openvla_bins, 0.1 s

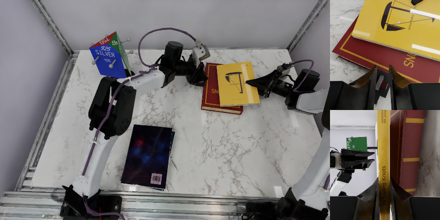R 355 -116 776, -73 -48 49, 24 49 84, 14. L 172 -147 784, 94 -4 34, 22 83 -51, 19. Camera 704, -5 -48 -87

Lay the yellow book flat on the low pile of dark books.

128 128 128 128 128 128 1 124 126 129 129 138 136 76
